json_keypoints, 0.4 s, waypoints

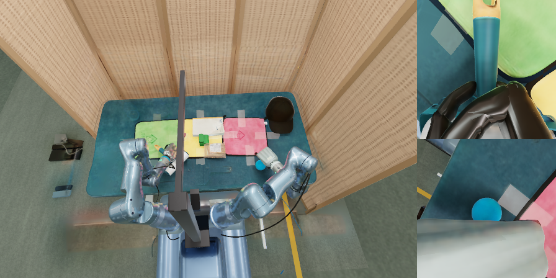R 321 -385 84, 1 3 -100, 84 54 3, 80, tips -16 85 128, -25 150 137, -35 86 99, -47 84 79, -64 80 72. L 396 173 61, -1 25 -97, 71 -68 -18, 21, tips 26 96 107, 50 120 128, 46 83 83, 57 81 65, 70 83 52. Camera -168 -48 1265, 48 -2 -87, -5 -100 0
{"right": {"points": [319.5, -388.7, 203.5, 279.3, -411.7, 82.1, 363.2, -357.6, 85.1], "thumb": [-16.5, 84.5, 128.3], "index": [-25.3, 150.1, 137.5], "middle": [-34.8, 86.0, 98.7], "ring": [-46.6, 84.2, 79.4], "little": [-63.8, 79.8, 72.5]}, "left": {"points": [397.5, 143.3, 177.3, 410.7, 159.6, 57.4, 381.6, 187.2, 64.9], "thumb": [25.6, 96.3, 106.7], "index": [49.7, 120.4, 127.6], "middle": [46.4, 83.0, 82.9], "ring": [56.6, 81.1, 65.3], "little": [70.1, 83.2, 52.2]}}

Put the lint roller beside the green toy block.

{"right": {"points": [319.4, -388.6, 203.5, 276.1, -413.6, 82.0, 366.1, -355.6, 85.2], "thumb": [-16.4, 85.0, 127.9], "index": [-25.4, 149.4, 137.6]}, "left": {"points": [445.4, 69.9, 176.8, 461.9, 86.0, 58.4, 454.9, 108.1, 62.8], "thumb": [25.6, 96.2, 106.7]}}
